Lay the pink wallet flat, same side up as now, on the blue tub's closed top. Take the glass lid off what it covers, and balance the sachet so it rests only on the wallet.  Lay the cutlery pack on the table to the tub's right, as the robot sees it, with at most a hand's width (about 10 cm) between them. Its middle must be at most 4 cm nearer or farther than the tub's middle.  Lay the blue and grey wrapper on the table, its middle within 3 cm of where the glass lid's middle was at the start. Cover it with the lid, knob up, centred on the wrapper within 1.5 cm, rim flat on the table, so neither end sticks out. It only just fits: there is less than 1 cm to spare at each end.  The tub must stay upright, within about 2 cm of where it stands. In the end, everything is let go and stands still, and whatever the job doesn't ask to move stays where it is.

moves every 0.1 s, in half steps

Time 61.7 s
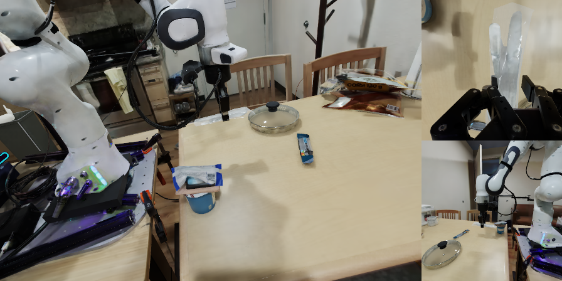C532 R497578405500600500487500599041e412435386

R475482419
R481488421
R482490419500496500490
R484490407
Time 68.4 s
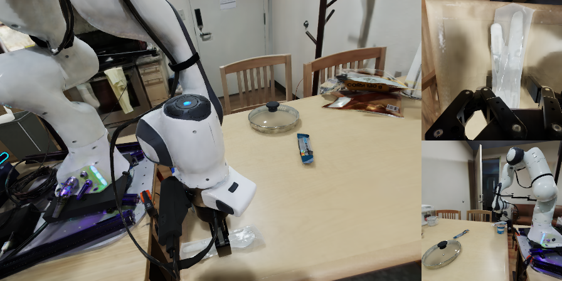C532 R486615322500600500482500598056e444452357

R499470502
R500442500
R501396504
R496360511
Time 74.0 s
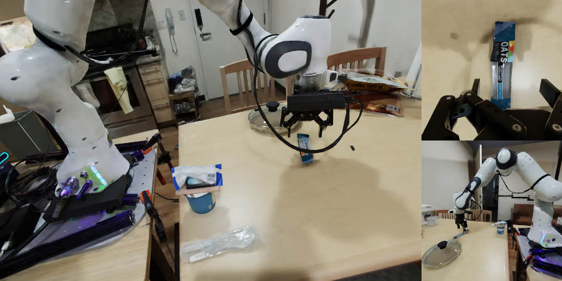C532 R559605398500600500403500525088e465469384

R506508494
R504504495
hold
hold
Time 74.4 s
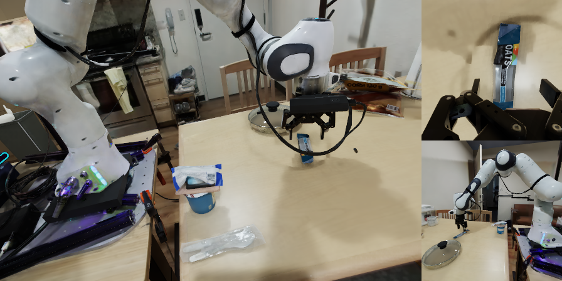C532 R560607397500600500403500524088e466471383

R497498501
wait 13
R501516498
R503534497
R505548498
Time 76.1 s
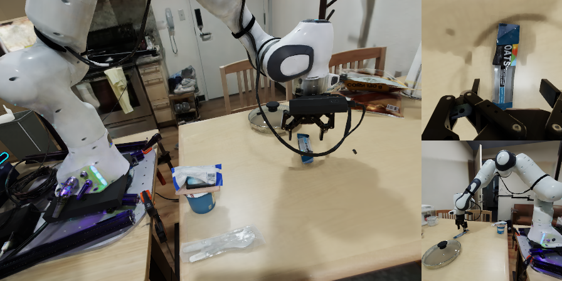C532 R559608397499600500403499524088e466472383

R507556498
R515548501
R521536501
R525522502
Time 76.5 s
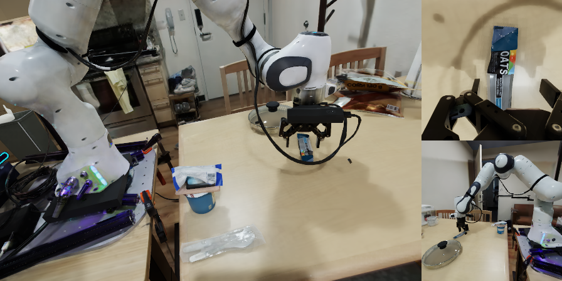C532 R557614397498600500403498524088e468474383

R525512502
R525506502
R525506502
R523506502499500496460
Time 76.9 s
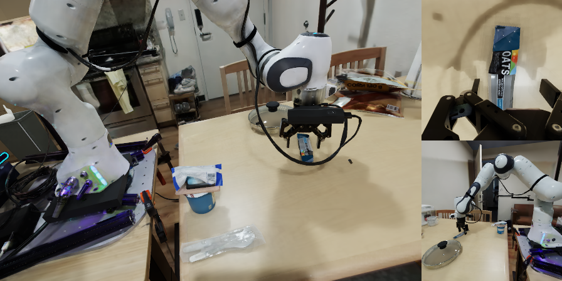C532 R558615397498600500403498524086e469475383

R522506503499500496460
R518508502499500496460
R512506502499500497460
R506504502498500499460
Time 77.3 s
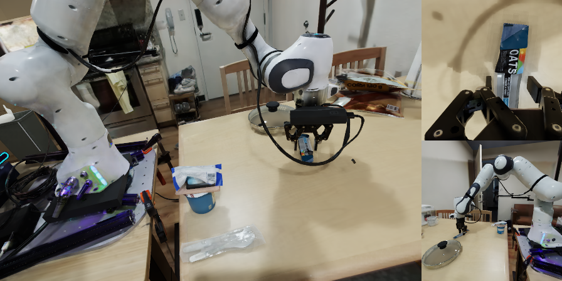C532 R560615397500600500403500523052e469476383

R504502501500500500460
R501498503500500500460
R500498500500500500461
R498498499500500500464
